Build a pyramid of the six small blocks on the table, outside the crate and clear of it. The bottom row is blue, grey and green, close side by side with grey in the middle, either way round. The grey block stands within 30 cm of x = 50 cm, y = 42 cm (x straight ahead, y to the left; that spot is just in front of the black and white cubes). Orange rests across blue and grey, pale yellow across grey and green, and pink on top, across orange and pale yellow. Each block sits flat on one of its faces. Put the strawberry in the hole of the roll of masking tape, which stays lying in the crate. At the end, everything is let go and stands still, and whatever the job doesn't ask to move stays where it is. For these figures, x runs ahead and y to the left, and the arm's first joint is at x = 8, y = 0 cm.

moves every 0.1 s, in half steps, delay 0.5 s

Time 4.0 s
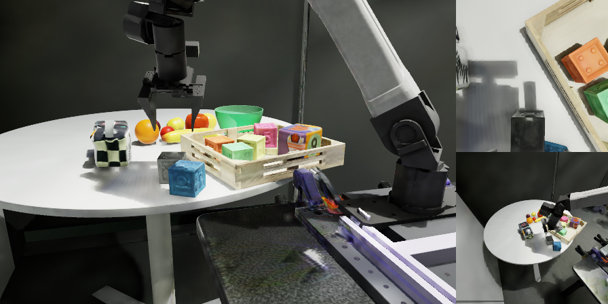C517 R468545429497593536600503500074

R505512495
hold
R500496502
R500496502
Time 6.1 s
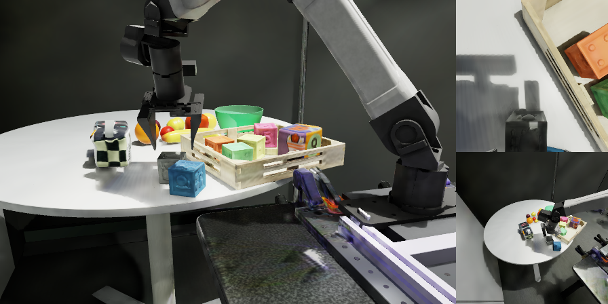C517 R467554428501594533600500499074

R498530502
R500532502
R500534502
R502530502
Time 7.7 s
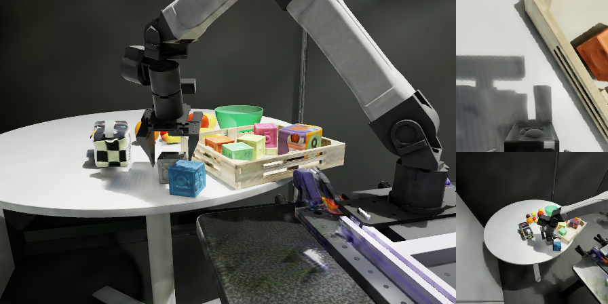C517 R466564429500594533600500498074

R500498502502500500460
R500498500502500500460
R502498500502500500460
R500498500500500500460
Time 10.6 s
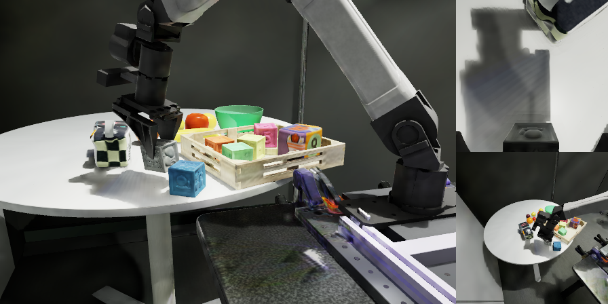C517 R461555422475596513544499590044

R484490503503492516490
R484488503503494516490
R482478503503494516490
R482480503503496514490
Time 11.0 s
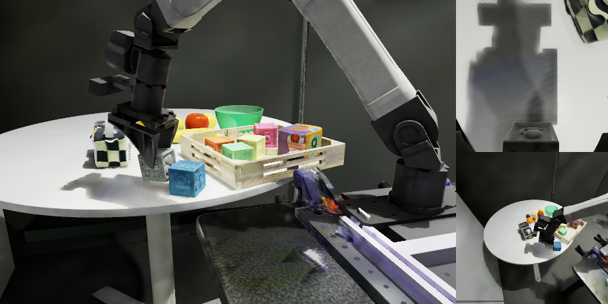C517 R462561417475597509532500595044

R486486503502496512490
R486490503502496512490
R488496502500496510490
R488496502500496510490
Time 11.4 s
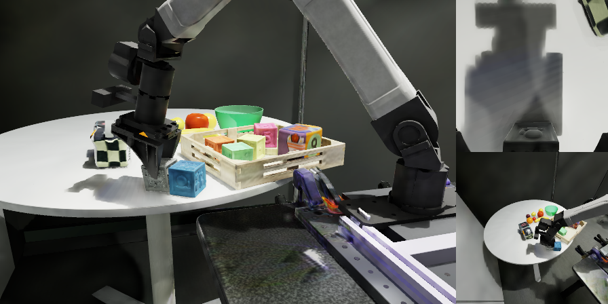C517 R463564417474596509531500595044

R488496502500496508490
R488496502500496508490
R488496502500496508490
R488496502500496508490
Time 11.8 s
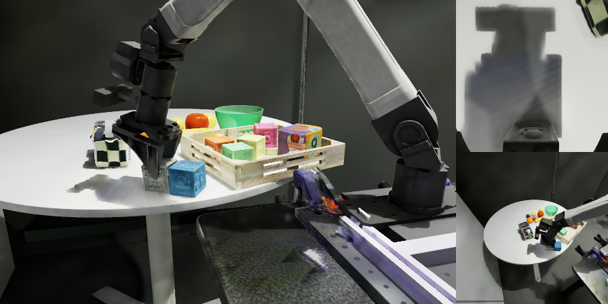C517 R463564417472596510531499595044

R488496500500496508490
R488496500500496508490
R488496500499496506490
R488496502499498506490
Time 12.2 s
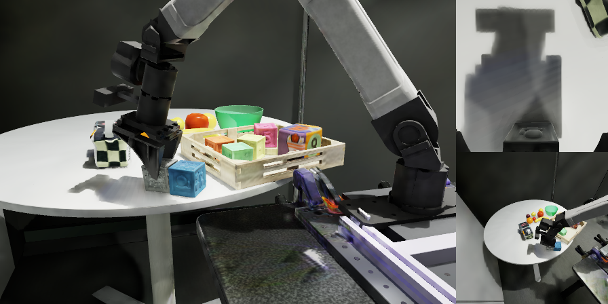C517 R463564417472595510531499595044

R490496502
R498496500
R508498499
R510498498
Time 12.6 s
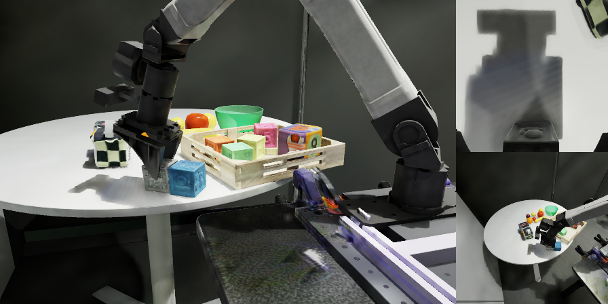C517 R463564417471595509530500595044

R512500498
R511500496499500494490
R511500496499500494490
R510498498
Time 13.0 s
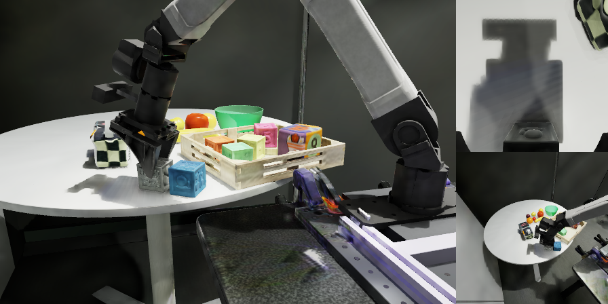C517 R460564417466594509529501596044

R506498501
R504498501
R502498502
hold
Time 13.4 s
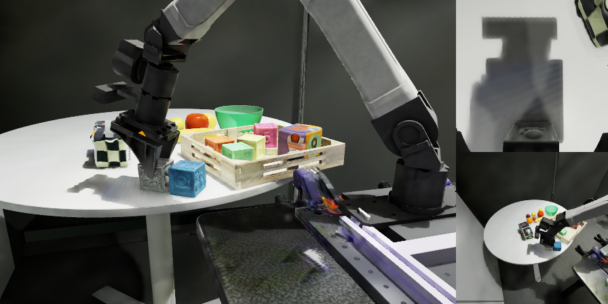C517 R461564417467594509529501596044

hold
hold
hold
R498496502
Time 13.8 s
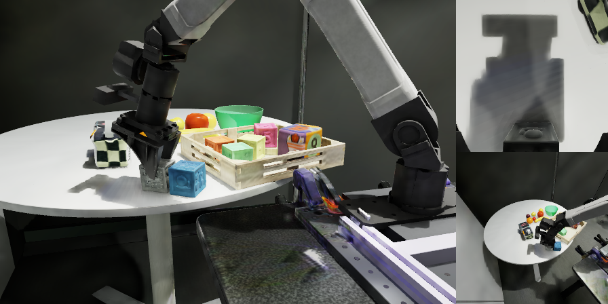C517 R462564417468594508529501596044

R498496502
R498496502
R498496502
R498496502
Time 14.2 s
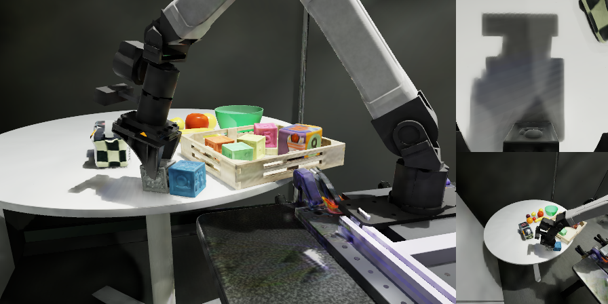C517 R462564416469595508529502596044

R498496500502502500531
R498498500502502500531
R496498503500502502529
R498498500500500502509
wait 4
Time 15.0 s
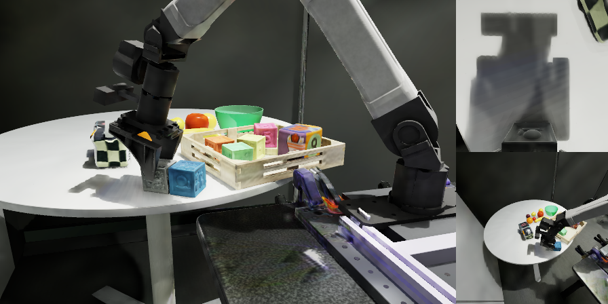C517 R462564417469595508529501596075

R498476500
R498450498
R511412506500506500500
R523378514500510502500
R547384524500524502500
R571410529498538500500
R567456522497534494500
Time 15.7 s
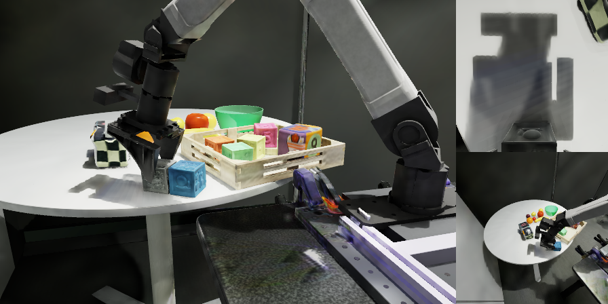C517 R462563417470595508529501596074

R575484520494538491500
R581498517492542489500
R592496521492550489495
R593484531495554495495
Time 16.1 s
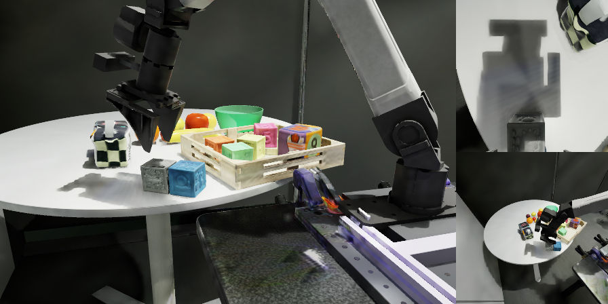C517 R464545420465593513536501593074

R595482539497558496500
R593486538497556496500
R592498534497556496500
R587508530495552497500
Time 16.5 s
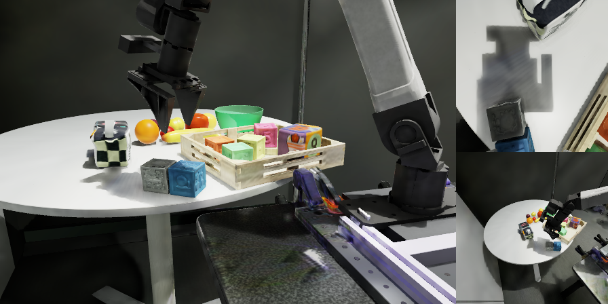C517 R474542424470594517553501585071

R566510518495540497500
R552514517498532498500
R541518513500524498500
R539520511500522498500
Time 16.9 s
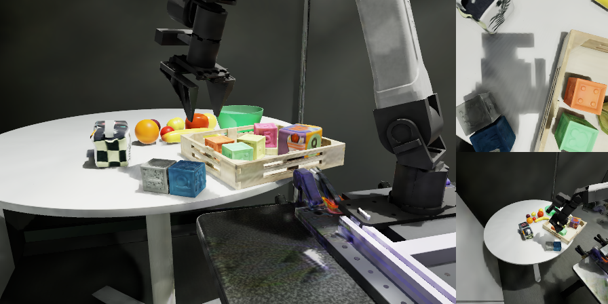C517 R487538432476593526575501566068

R533518514500518500500
R527512515502516502500
R518512511502512502500
R511514506502506502500
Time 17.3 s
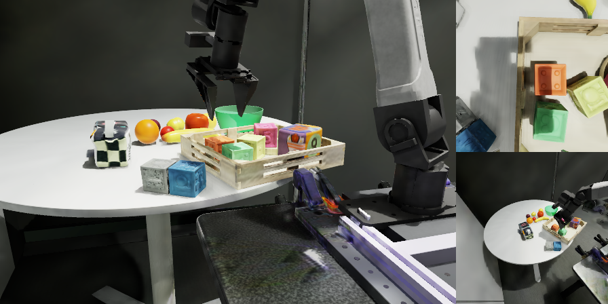C517 R497540436482594528586501552068

R507516505
R507520505
R509520504
R507520503
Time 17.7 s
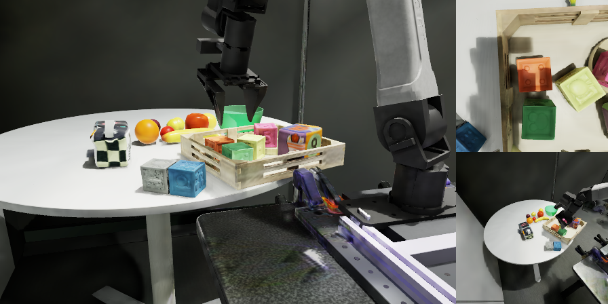C517 R501543438485595529589501545068

R507516503
R506512501
R506508501
R506510499
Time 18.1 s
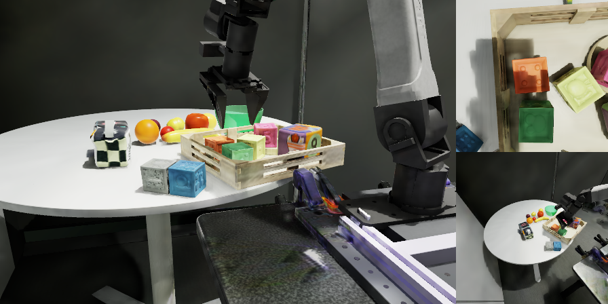C517 R501545438484594529589501545068

R508510499
R507510497
R507508497
R504504497
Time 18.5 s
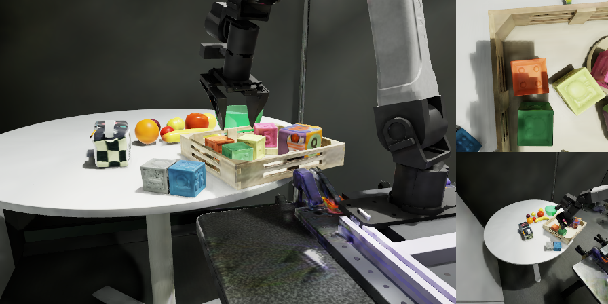C517 R501546439484594530590501544068

hold
hold
hold
R496520511500502500500
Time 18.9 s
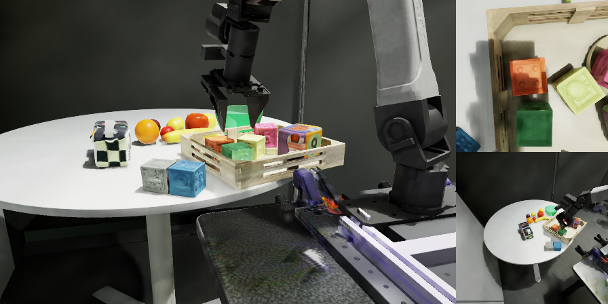C517 R502547438484594530590501544068

R494538522
R493538520
R496554513
R499556506
R499556504
R499552504
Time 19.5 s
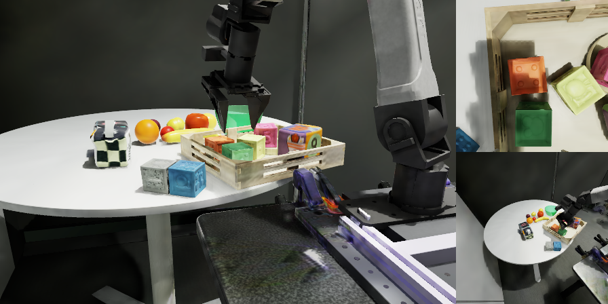C517 R501547439484594531590501544068

R497542505
R496536503
R498534502
R500536500
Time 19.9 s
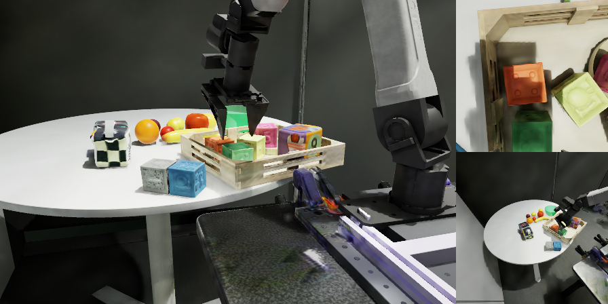C517 R501553441484594531590501543068

R502538498
R501540496
R501534496
R502528498
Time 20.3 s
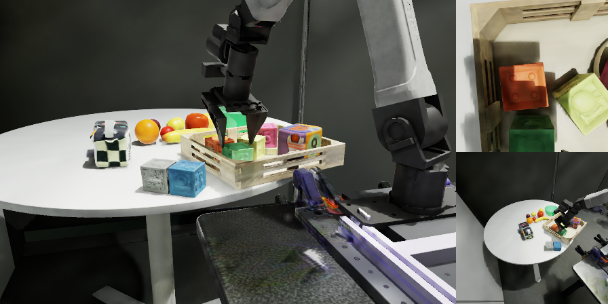C517 R501556442484593532590501543068

R502522498
R502520498
R503520495
R503520495495500495500
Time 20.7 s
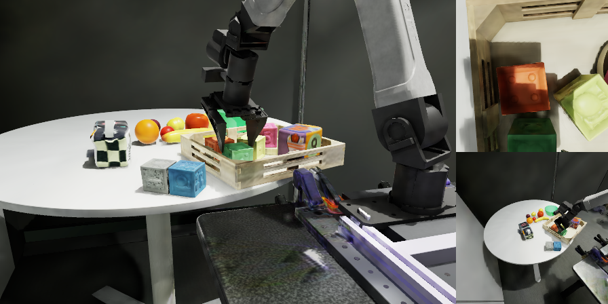C517 R501559442484594531590501543068

R503518495495500495500
R503510495
R500500500
R500494500
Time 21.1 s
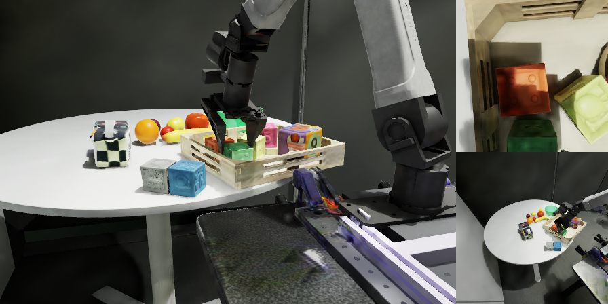C517 R501560442483593532590502543068

R500494500
R500494500
R498494502
R498494502
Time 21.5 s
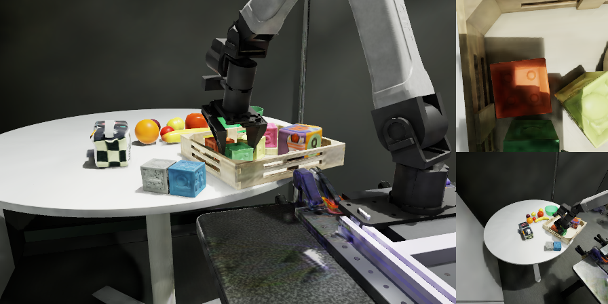C517 R501563441485594529590501543068

R497494505
R498496502
hold
hold
hold
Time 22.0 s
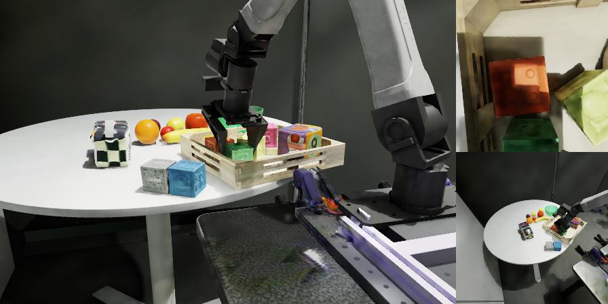C517 R502563441486595529590500543068

R500500500502500502460
R500500500502500502460
R500500500502500502460
R498500500500500502460
R500500500500500502460
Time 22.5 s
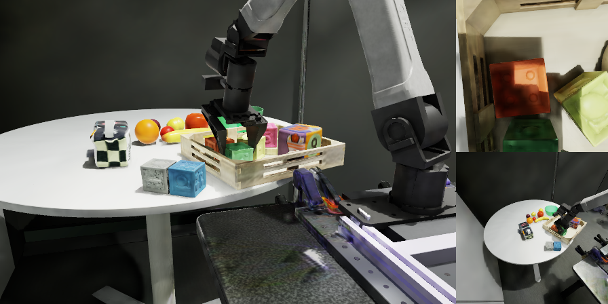C517 R501562441486595529590500543068

R498500500500500502460
R498476500
R498452498
R495408497500498502490
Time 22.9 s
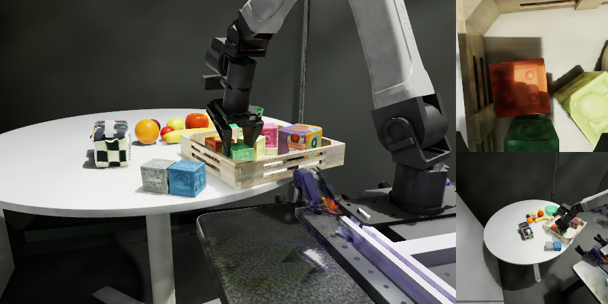C517 R501562441486595529590500543044

R489370498
R462360493502482502490
R443374478500468500490
R429416456495458495490
R430454444490454492490
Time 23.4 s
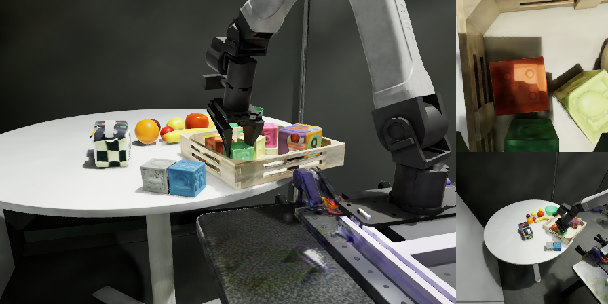C517 R502560441487595529590500543044

R452484452488462490490
R451504458488462488490
R444512460488460488490
R447510467490466490490
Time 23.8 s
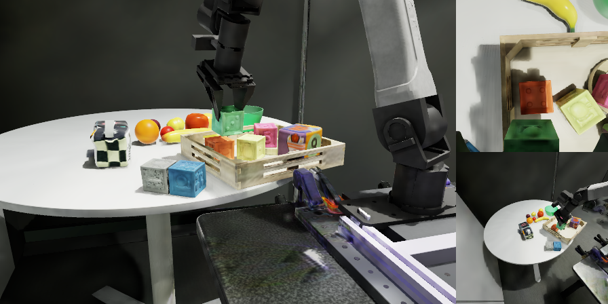C517 R492538443479592534585500552044

R435510465493462493490
R430512462493460493490
R440514471493464493490
R435520467493462493490
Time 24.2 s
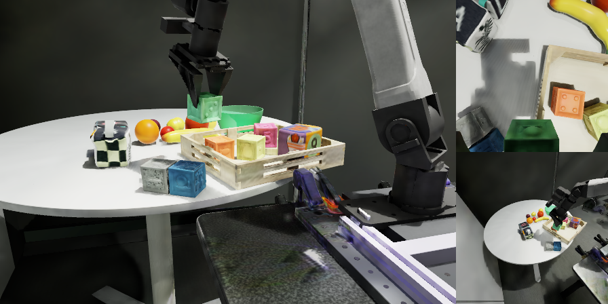C517 R483534438475592529575500566044

R435526465493460493490
R445526470495466493490
R438532465495464495490
R438538461495462493490
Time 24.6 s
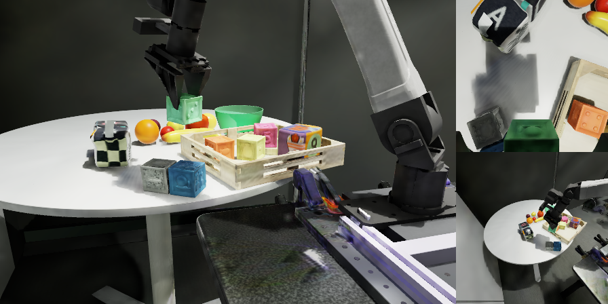C517 R470534434471593523560499580044

R441538466495464495490
R440550464495472495490
R446562463493480493490
R445568466493486493490
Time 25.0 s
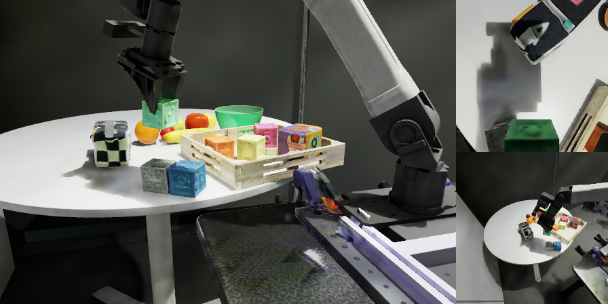C517 R460536430468593517546499589044

R464578468495492495490
R485578472495496495490
R499572482
R500558492
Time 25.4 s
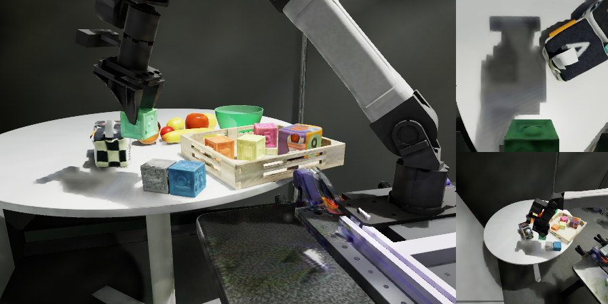C517 R450541426467593513533499595044

R496544499
R496534499
R494522501499500506490
R490508502501500506490
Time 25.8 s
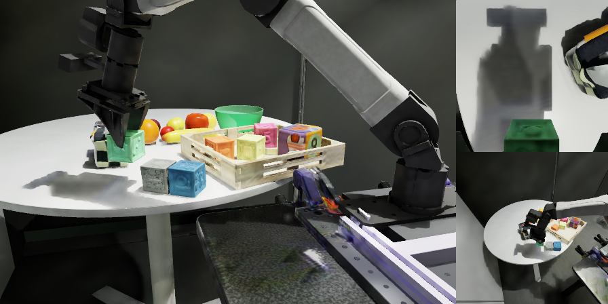C517 R447553421470595509528500596044

R490502502501500508490
R492504500501500506490
R500508498
R500504500
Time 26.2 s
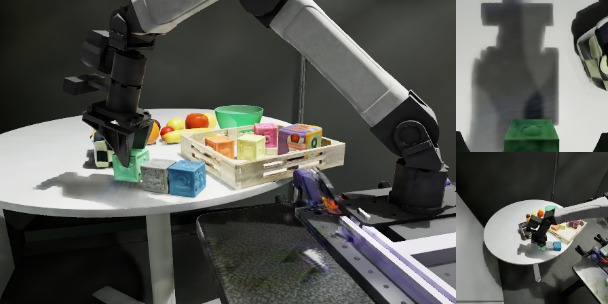C517 R449560420471595508528500596044

R496498501
R496496501
R496494499
R496494499
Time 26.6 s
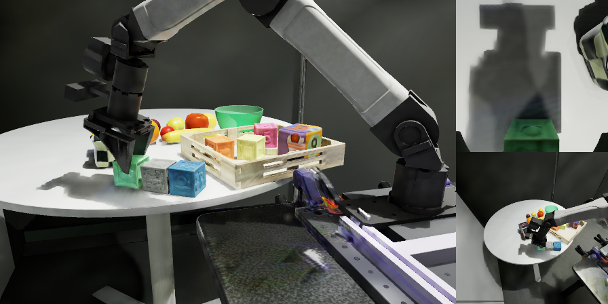C517 R449563420471595509528500596044

R496494499
R496494499
R496496501
R496496499
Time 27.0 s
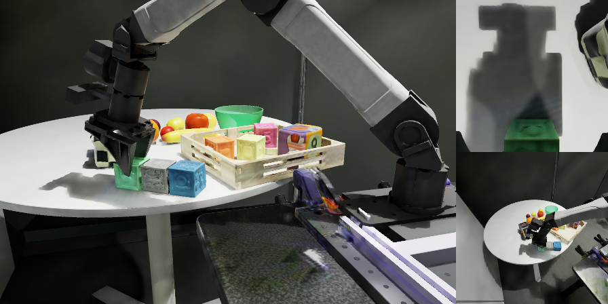C517 R449563420470595509528500596044

R496496499
R498496498
R498496500
R500496500
R500496500
R502496498
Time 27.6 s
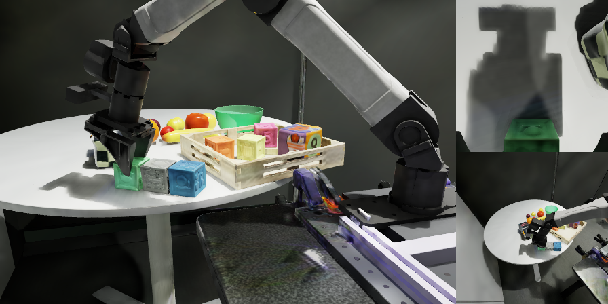C517 R448564420469595509528500596044

R502496500
R502496500
hold
hold
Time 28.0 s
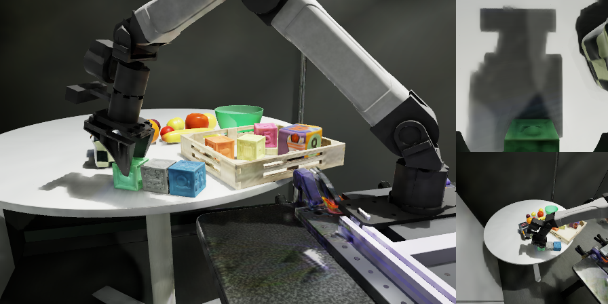C517 R448563420468594509528500596044

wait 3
R506502499
R510504498
R510504498
R506504499
R500504500
R500504500
R500504500
R500504500
R498504500
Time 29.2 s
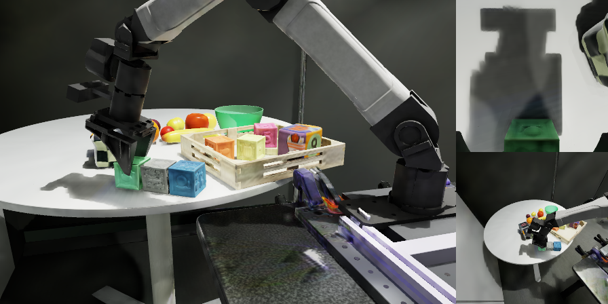C517 R449563419469595509528500596044

R496502503
R496502503
R496500503
hold
hold
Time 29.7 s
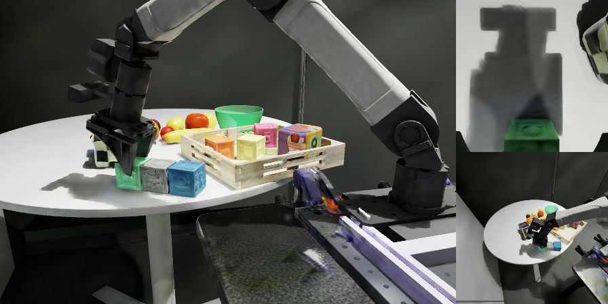C517 R450563419469595509528500596044

hold
R500502500500500500531
R500502500500500500531
R500502500500500500529
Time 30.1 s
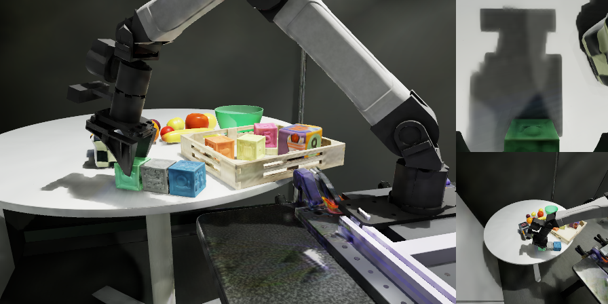C517 R449563419469595509528500596044

R502502500500500500509
hold
hold
hold
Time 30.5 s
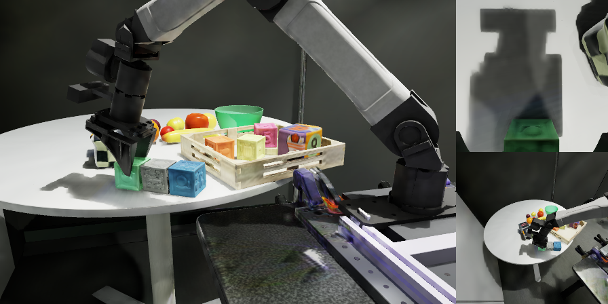C517 R449563420468594509528500596064

hold
R500474500
R500450500
R516416507500504500500
